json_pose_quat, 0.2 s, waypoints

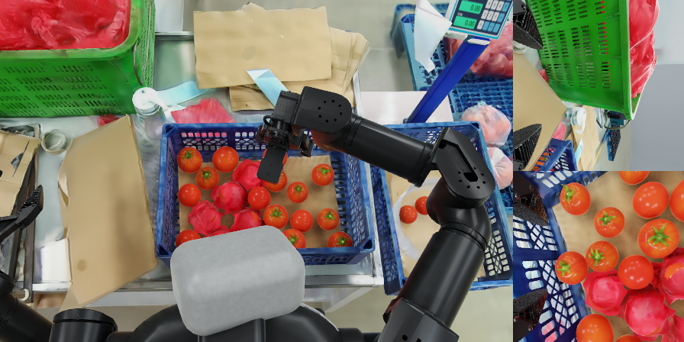R 496 -110 376, 19 -5 -98, 33 94 2, 81. L 377 455 509, 90 -34 -26, -35 -94 1, 92. Camera 12 -26 1397, 38 -1 -92, -2 -100 1
{"right": {"position": [0.496, -0.110, 0.376], "rotation": [0.096, 0.169, 0.981, -0.008], "gripper": 0.081}, "left": {"position": [0.377, 0.455, 0.509], "rotation": [0.114, 0.780, -0.139, 0.599], "gripper": 0.092}}

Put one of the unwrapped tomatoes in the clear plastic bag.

{"right": {"position": [0.501, -0.099, 0.361], "rotation": [0.097, 0.152, 0.984, -0.010]}}
